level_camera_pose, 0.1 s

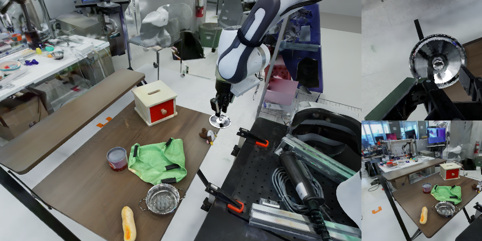R 171 576 734, 0 100 -1, -72 0 -69, 40. Camera 630, 0 65 76, 100 0 0
R543644434500600499428500431040

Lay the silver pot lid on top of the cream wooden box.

R542646434500600499427500431040
